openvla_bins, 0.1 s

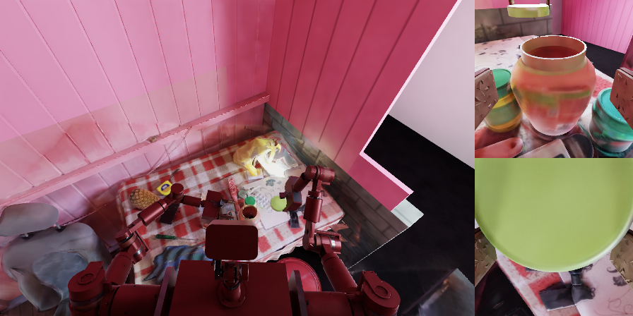R 240 227 1178, -21 60 77, 6 -78 62, 73. L -27 262 1185, 97 23 10, -12 78 -62, 74. Camera 1224, 0 -63 -78

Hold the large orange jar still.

126 128 128 128 128 128 229 128 128 128 128 128 128 255
